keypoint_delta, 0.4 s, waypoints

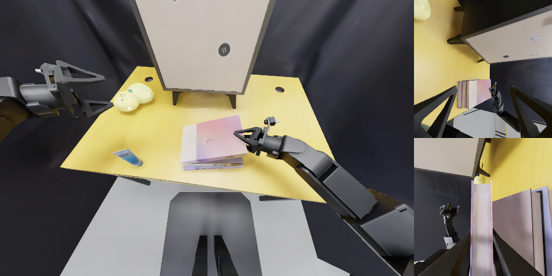R 112 364 219, -85 24 46, 28 96 1, 29. L -302 231 285, 75 33 56, 41 -91 -1, 99. Base. Camera 503, 0 87 50, 100 0 0

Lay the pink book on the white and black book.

R498501501508525500492470500
